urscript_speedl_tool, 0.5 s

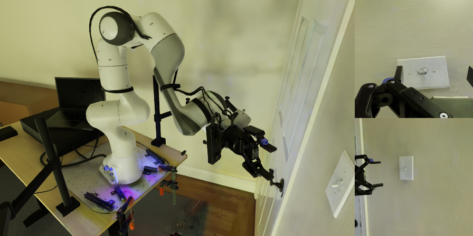R 247 361 423, 40 -8 -91, 13 99 -3, 83. Camera 734, 0 46 89, 100 0 0

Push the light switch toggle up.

speedl(in_tool([-0.023, 0.003, 0.041, 0.21, -0.16, -0.10]), a=5)
rq_move(0)
